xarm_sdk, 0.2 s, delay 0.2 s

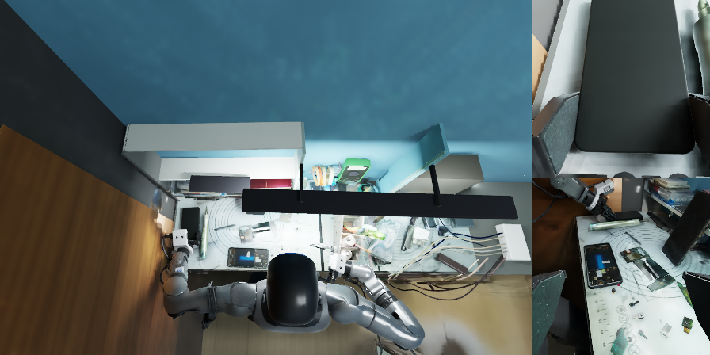R 114 -76 165, 25 95 -19, 97 -25 0, 81. L 215 382 14, 77 3 -64, 6 -100 2, 71. Camera 54 54 1105, 35 2 -94, 2 -100 -2
right.set_servo_cartesian([113.9, -75.9, 164.9, -179.2, -78.8, 74.5])
right.set_gripper_position(845)
left.set_servo_cartesian([215.3, 382.4, 13.6, 178.0, -50.5, 4.9])
left.set_gripper_position(734)

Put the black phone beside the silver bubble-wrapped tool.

right.set_servo_cartesian([113.9, -76.0, 165.1, -179.3, -78.8, 74.6])
right.set_gripper_position(850)
left.set_servo_cartesian([211.4, 388.5, 11.0, 179.8, -49.4, 3.9])
left.set_gripper_position(568)
